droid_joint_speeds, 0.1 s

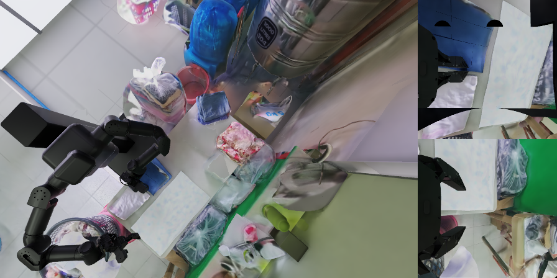R joints -82 -72 87 -109 -124 36 -53, 525 -342 145, 51 -9 -86, -4 -100 8, 107. L joints -53 29 -95 -126 113 -16 87, 320 -54 40, 36 -15 -92, 9 -98 20, 10. Camera 534 429 1438, -6 9 -99, 77 64 1

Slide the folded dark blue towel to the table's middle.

[0.00, 0.00, 0.00, 0.00, 0.00, 0.00, 0.00, 0.01, -0.32, -0.03, -0.27, -0.06, 0.16, -0.32, -0.07, 0.73]
